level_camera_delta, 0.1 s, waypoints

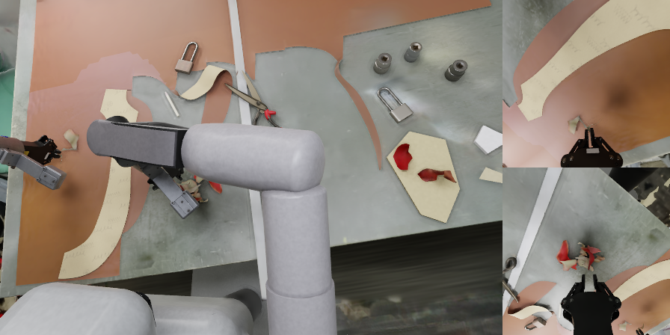R -294 782 210, -1 100 0, -78 0 -62, 19. L -650 809 304, 1 96 27, -53 23 -81, 4. Camera 852, -12 95 29, 99 13 0

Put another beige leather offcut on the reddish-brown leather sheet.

R499502499500501500499 L499503498500500500496
